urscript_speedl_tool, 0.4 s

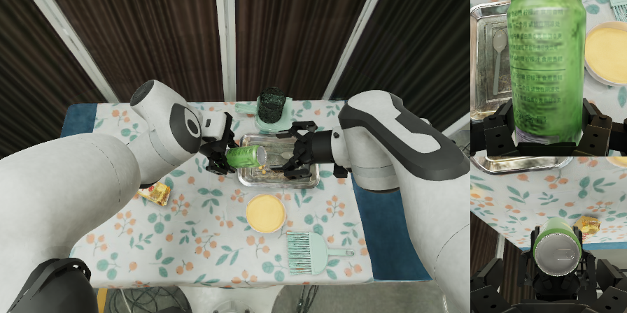R 99 688 308, -79 58 18, -21 1 -98, 85. L -9 766 320, 55 83 -9, -18 1 -98, 54. Camera 911, -1 92 39, 100 1 0

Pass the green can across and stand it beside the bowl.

speedl(in_tool([0.002, 0.000, -0.002, 0.00, 0.00, 0.00]), a=5) # right
rq_move(0) # right
speedl(in_tool([-0.002, 0.000, 0.000, -0.01, -0.01, -0.02]), a=5) # left
rq_move(211) # left
